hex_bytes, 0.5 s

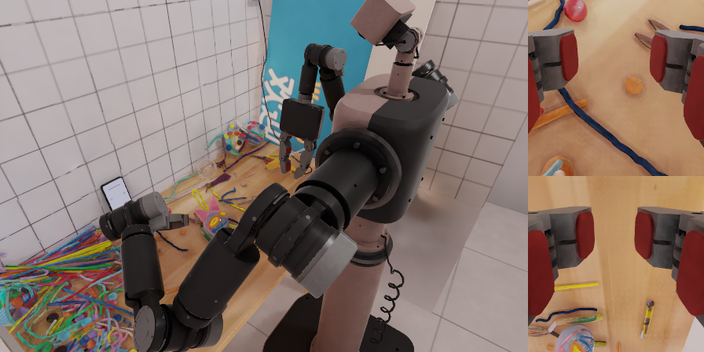R 104 672 999, -11 98 -14, 76 -1 -65, 40. L -299 735 815, 3 65 76, 100 -4 0, 66. Camera 788, 0 56 83, 100 0 0

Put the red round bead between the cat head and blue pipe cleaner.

800800800800800800A07A5D5BF94D9C65795F4601
